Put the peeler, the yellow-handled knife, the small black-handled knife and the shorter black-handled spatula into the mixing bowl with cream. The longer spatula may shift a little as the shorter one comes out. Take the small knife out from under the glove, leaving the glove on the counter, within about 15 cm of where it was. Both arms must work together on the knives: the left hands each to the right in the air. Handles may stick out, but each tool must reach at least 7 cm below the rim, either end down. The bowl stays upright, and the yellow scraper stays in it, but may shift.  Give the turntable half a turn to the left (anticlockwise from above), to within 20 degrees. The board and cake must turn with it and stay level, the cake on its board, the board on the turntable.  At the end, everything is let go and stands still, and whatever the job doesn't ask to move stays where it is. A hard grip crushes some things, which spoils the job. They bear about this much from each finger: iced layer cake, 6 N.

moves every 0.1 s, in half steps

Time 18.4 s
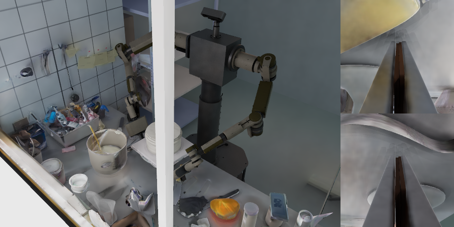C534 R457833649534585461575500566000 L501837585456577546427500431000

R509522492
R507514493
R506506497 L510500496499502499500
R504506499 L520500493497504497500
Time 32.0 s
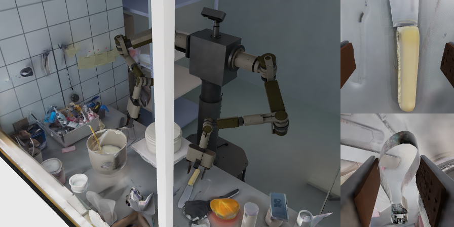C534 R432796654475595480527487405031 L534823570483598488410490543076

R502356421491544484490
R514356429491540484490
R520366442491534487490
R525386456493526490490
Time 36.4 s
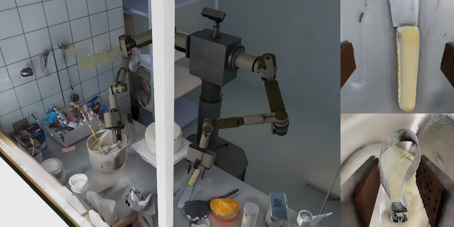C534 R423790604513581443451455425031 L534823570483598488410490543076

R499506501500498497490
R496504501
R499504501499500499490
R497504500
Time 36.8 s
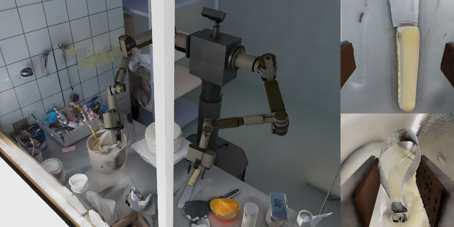C534 R422791604515580442451455425031 L534823570483598488410490543076

R497504500497500497490
R499504501
R499506501
R497504500499500499490
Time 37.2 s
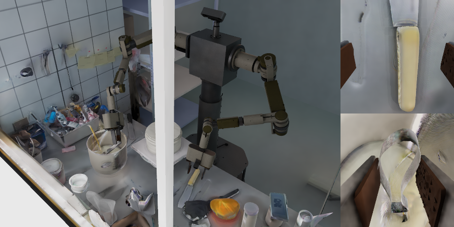C534 R422792604516579441450455426031 L534823570483598488410490543076

R499504501
R499506501500500497490
R497504500
hold
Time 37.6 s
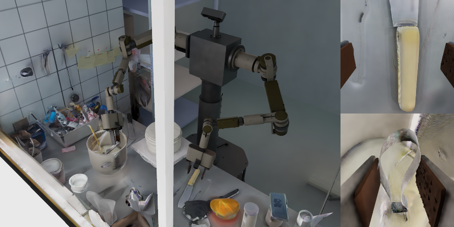C534 R421793604516579441449455426031 L534823570483598488410490543076

hold
hold
hold
R501500501500500500514
R500500500500500500512
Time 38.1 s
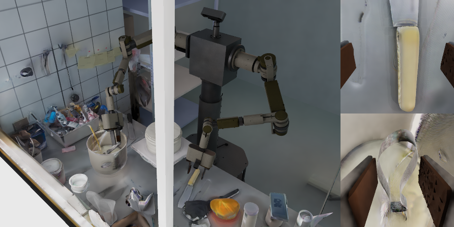C534 R421793604517579441449455426040 L534823570483598488410490543076

R500500500500500500506
hold
hold
hold
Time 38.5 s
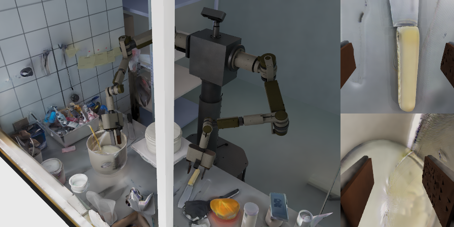C534 R421793604517579441449455426043 L534823570483598488410490543076

hold
R497490505
R494480511
R491476514
R491476514
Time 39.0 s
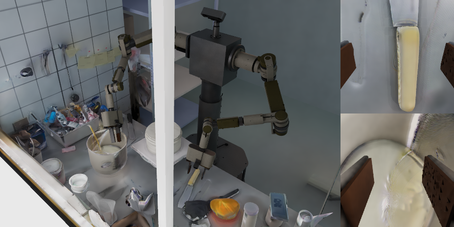C534 R421789606517579441449456426043 L534823570483598488410490543076

R494486508
R496484504
R500474503
R499470501
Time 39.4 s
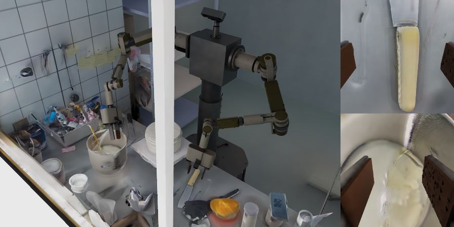C534 R420785607517579441449456426043 L534823570483598488410490543076

R499472501
R499482501
R497480500
R500474500
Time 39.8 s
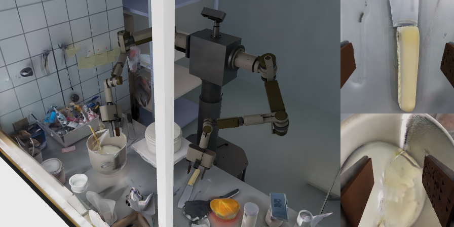C534 R420780608517579441449456426043 L534823570483598488410490543076

R500472500
R499472499
R499482499
R500492500
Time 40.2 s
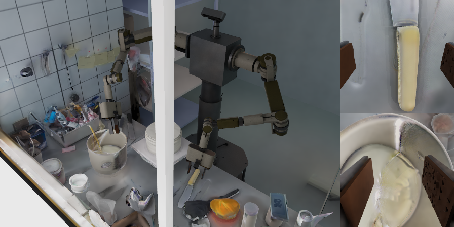C534 R420776607517579441449455426043 L534823570483598488410490543076

hold
hold
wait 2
R498500507500496503500
R498500528499484511500
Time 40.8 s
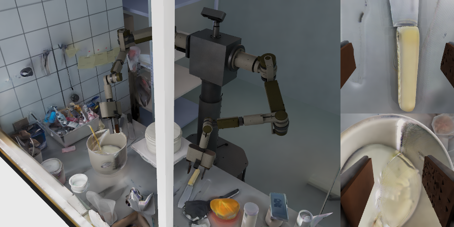C534 R420775609517579441453454425043 L534823570483598488410490543076

R497500554500468521500
R496500573503458527500
R494498586503454530500
R496496595501450531500
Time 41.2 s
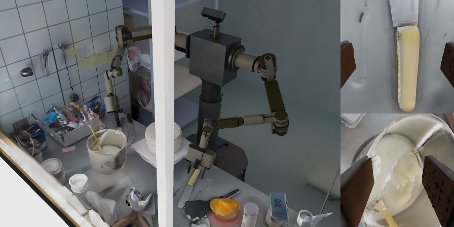C534 R420775625519584449491449414043 L534823570483598488410490543076

R497498596501450531500
R498498588501454526500
R499498568502464520500
R498498540501480513500
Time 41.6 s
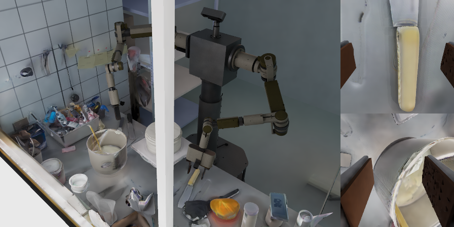C534 R420775642519587455527452417043 L534823570483598488410490543076

R499498514500494503500
hold
hold
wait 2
R498506507500498503500
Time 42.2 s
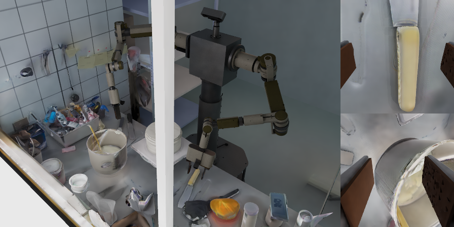C534 R420775643519588456529452417043 L534823570483598488410490543076

R496522522501492507500
R490540543504484510500
R486558566506476513500
R487570584508468517500
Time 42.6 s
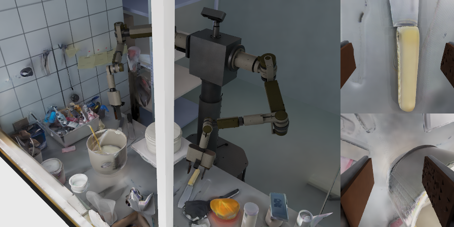C534 R418784654517590461546458422043 L534823570483598488410490543076

R487580600509462522500
R488586615510458523500
R493586630512454522500
R496584637514450522500
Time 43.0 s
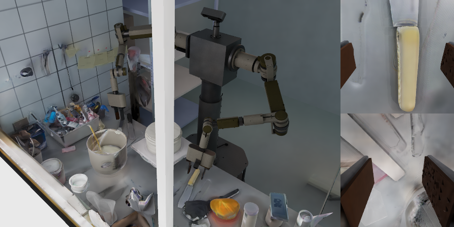C534 R416802679512596473577474442043 L534823570483598488410490543076

R500580642516450521500
R507572643514448519500
R510562641515446516500
R514550635515448514500
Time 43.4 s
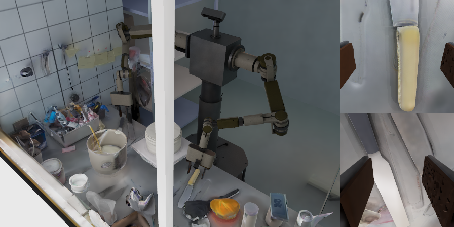C534 R417816708506599487597491478043 L534823570483598488410490543076

R516542626515452511500
R518530613514456509500
R516522596511462506500
R514516579510470505500
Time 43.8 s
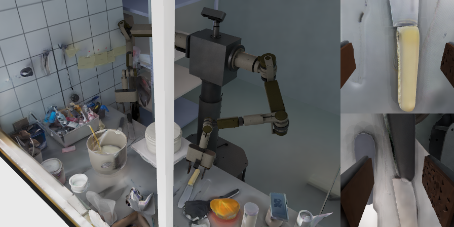C534 R421822730502600497600499510043 L534823570483598488410490543076

R511510557508478503500
R507506532506486500500
R504502510
hold
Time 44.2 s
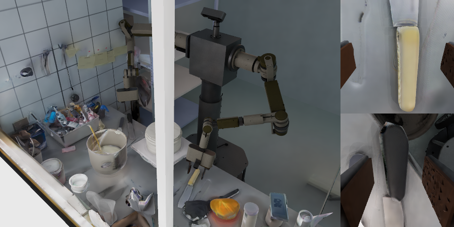C534 R422823736501600501598499519043 L534823570483598488410490543076

hold
hold
hold
R499512501487500498515
R497522503475500496516
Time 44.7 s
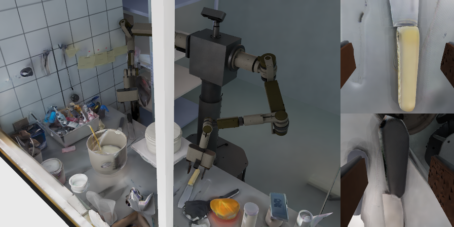C534 R422824735502600493598499519056 L534823570483598488410490543076

R497516511486502496500
R497514511487502498500
R498518504480500496500
R498520513486500496500
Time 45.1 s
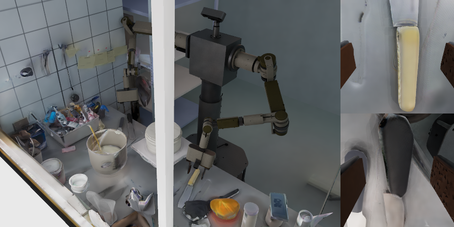C534 R422827736504598480598500519058 L534823570483598488410490543076

R498518507489502499500
R500516506490502498500
R500516506492500497500
R498514504493500498500
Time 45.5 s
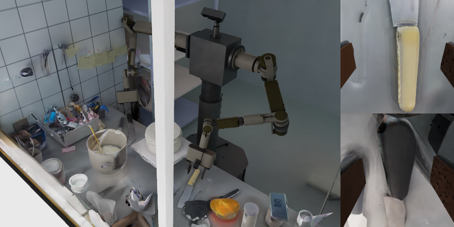C534 R422831737505596472598500519058 L534823570483598488410490543076

R500512503494500500500
R500512503494500500500
R500508503
R500508503
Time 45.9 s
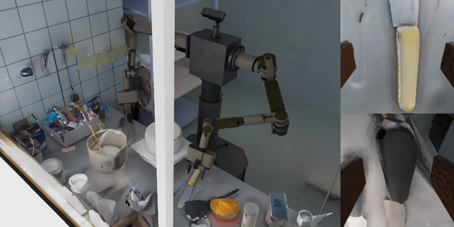C534 R421833737506595469598500519058 L534823570483598488410490543076

R500508500
R500508503499500499500
R500506500
R500506500
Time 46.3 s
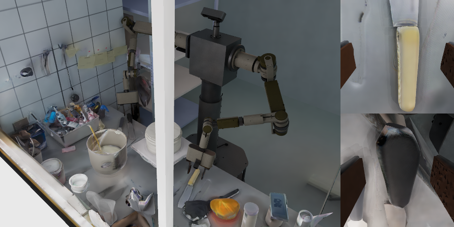C534 R421834738506595469598500519058 L534823570483598488410490543076

R500506500
R500506500
R500504500
R500504500
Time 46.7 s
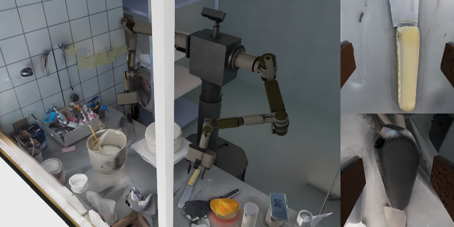C534 R421835738506595469598499518058 L534823570483598488410490543076

R500506500497500500500
R500506500
R501504501
R500504500
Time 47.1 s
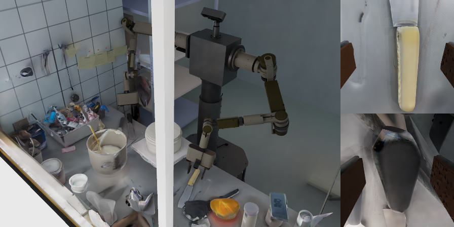C534 R421836738506594468598500519058 L534823570483598488410490543076

R500504500
R500504500
R500506500
R500504500
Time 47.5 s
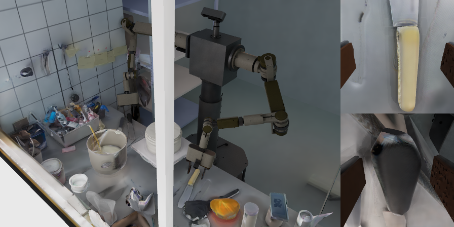C534 R421837738507594468598499518058 L534823570483598488410490543076

hold
hold
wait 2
R500500500500500500460
R501500501500500500460
